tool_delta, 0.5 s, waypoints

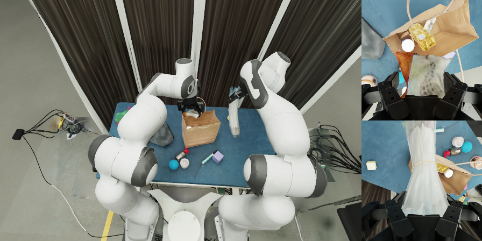R 293 830 657, -39 92 6, -79 -30 -54, 54. L 69 892 600, 15 97 -20, 95 -19 -24, 71. Camera 1229, 1 85 53, 100 -1 0

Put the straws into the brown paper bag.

R501500500500500501461 L530513516509496458462
